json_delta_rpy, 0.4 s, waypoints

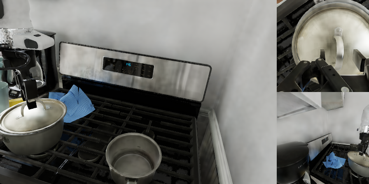R 415 -124 185, 1 0 -100, 36 93 0, 53. Camera 124 -605 474, 83 35 -43, 43 -90 10

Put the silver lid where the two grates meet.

{"arm": {"position": {"x": 2.7, "y": -0.3, "z": -3.8}, "rotation": {"roll": 0.1, "pitch": 0.6, "yaw": -1.5}, "grip": 0.11}}
